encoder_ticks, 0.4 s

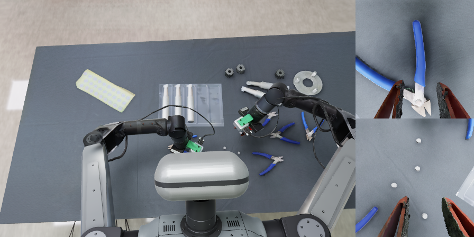R joints 29 132 -79 17 -71 -73, 402 -222 129, -24 44 -87, 87 49 1, 31. L joints -19 166 -76 21 84 33, 364 19 50, -5 -10 -99, -84 54 -1, 31. Camera 28 43 1165, 39 -1 -92, -7 -100 -2
2373,3548,1148,2246,1243,1217,31,1830,3933,1180,2282,3002,2418,31

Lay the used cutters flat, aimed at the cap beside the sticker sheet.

2374,3548,1148,2247,1241,1217,32,1863,3935,1149,2312,2994,2437,32
